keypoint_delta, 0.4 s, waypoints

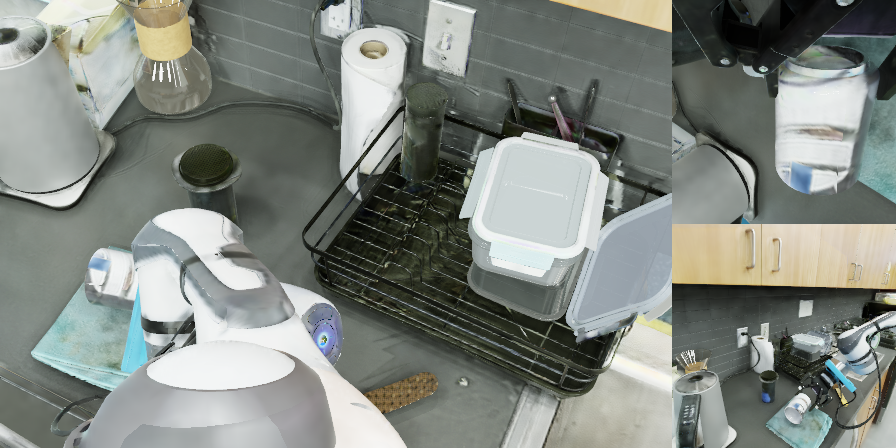R -230 843 622, -63 53 57, -19 60 -78, 72. Camera 918, 0 76 65, 100 0 0

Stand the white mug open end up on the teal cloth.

R503515504495517474508470540
